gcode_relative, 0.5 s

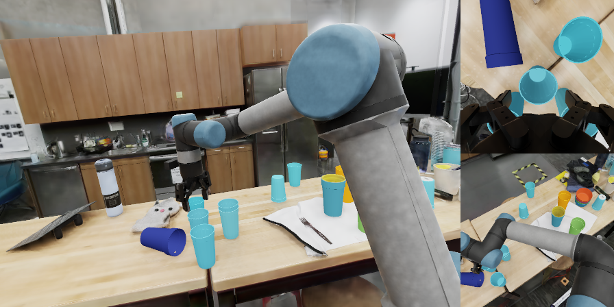R 502 400 155, 0 -1 -100, 64 -77 1, 85. Camera -211 438 495, 94 -23 -24, -26 -96 -10

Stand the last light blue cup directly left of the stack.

G91 G1 X-0.4 Y-0.1 Z24.5 A0.0 B0.0 C0.0 S84.8
